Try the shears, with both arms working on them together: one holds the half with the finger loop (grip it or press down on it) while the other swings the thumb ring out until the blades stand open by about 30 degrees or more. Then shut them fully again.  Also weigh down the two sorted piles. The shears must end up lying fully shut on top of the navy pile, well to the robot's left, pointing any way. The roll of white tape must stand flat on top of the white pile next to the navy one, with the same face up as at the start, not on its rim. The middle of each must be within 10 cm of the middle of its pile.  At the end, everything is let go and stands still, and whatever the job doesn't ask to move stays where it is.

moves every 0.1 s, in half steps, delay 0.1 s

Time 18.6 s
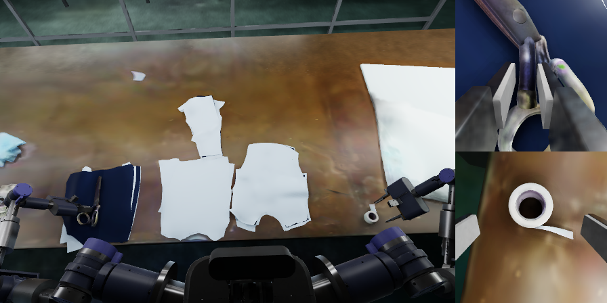C557 R667795357463592491476500597086e688754285 L318808365555581520576461448024e306730269

hold
hold
hold
hold
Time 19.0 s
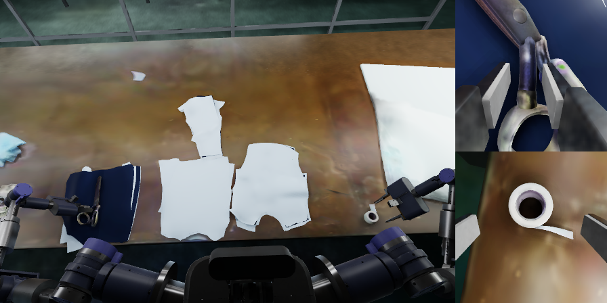C557 R667795357463592491476500597086e688755284 L318808365555581520576461448027e306730269

hold
R492516498
R482532495
R478542493 L489482495
R478544493 L477466491
R481542493 L467452486
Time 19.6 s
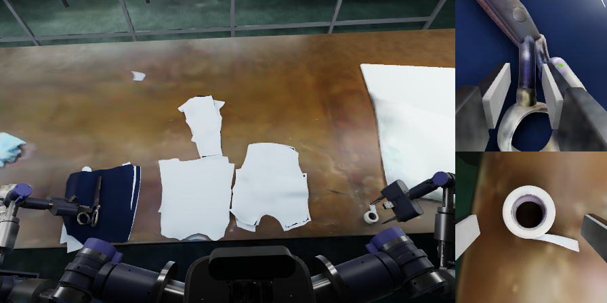C557 R663803356463593491476500597086e685757282 L317805364555581520576461448027e305729269

R485538496 L458440484
R486534497 L463446488
R486530497 L472458490
R493516497500500500463 L485478496e500498500
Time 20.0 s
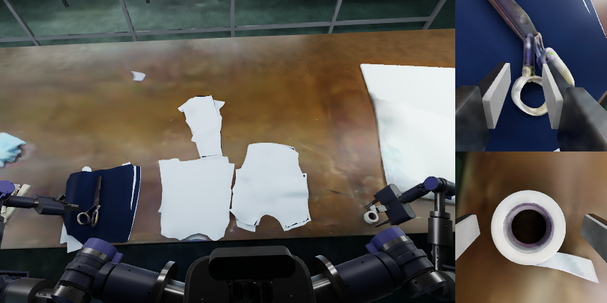C557 R660810356463593491476500597086e683760280 L309794362555581520576461449027e303723268

R499504498500500500463 L497496499e503508501
R500502500500500500481
R500500500500500500492
R500500500500500500492
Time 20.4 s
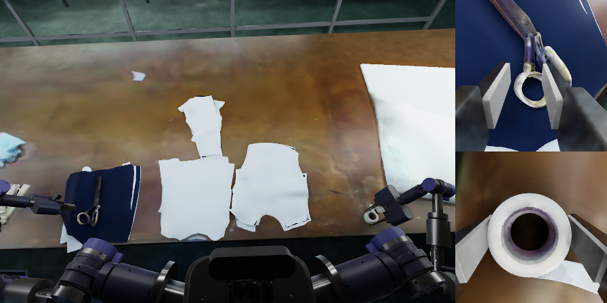C557 R660811355463593491476500597058e682760280 L308793362555581520576461448027e303723268

R500500500500500500492
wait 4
R500476500
R500452500
R466438511500502500490
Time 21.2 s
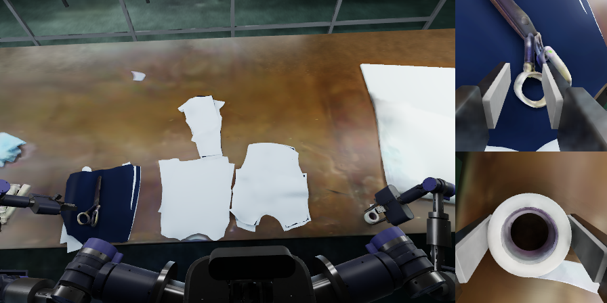C557 R659807355463592490476500597058e682761282 L308793362555581520576461448027e303723268

R433432518
R404460525503504501490
R386490530502506499490
R377498529500504500490
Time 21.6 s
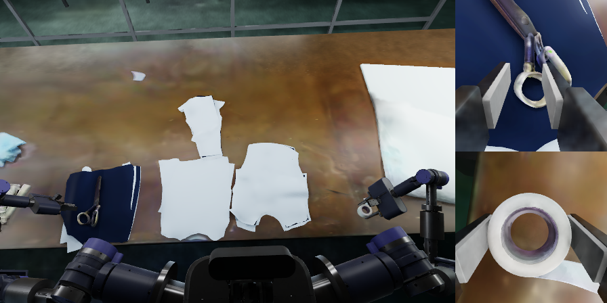C557 R641798360463593492480501598057e678764291 L308793362555581520576461448027e303723268

R378498530501504502490
R377498529501504502490
R375500525500504500490
R376498523
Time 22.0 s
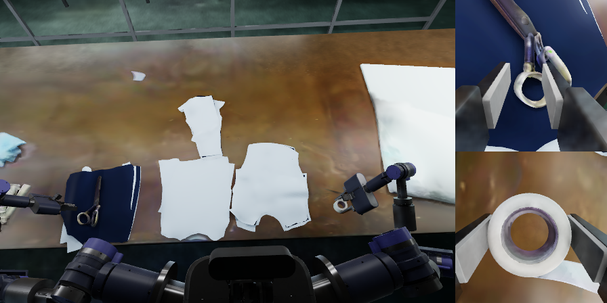C557 R611798367463593493485501599057e662773304 L308793362555581520576461448027e303723268

R375498521503502501490
R373496522503504501490
R375498518501504502490
R374498517501504502490
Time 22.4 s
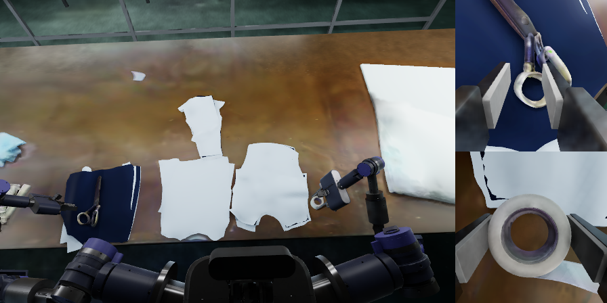C557 R588798370463593495488501599057e647778314 L308793362555581520576461448027e303723268

R373498515500506500490
R372498513500506500490
R372498513501506502490
R374498512501506502490
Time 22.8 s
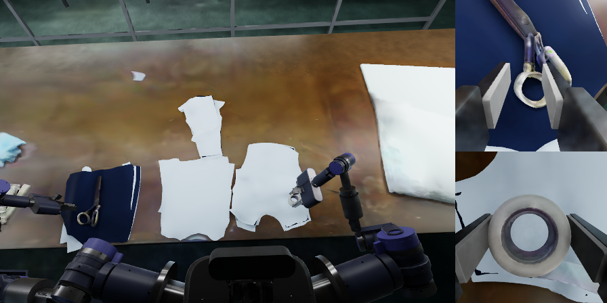C557 R561798373463593497493500600057e627781322 L308793362555581520576461448027e303723268

R372498510
R372496510500504500490
R372496510500506500490
R371498509501504502490
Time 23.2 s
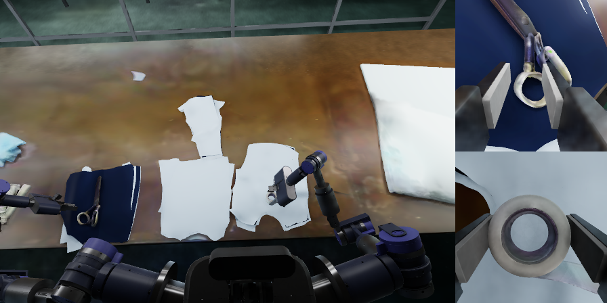C557 R534798376463593499498500600057e607780327 L308793362555581520576461448027e303723268

R374498509501504502490
R374498509500506500490
R374498509500506500490
R373498508500504500490
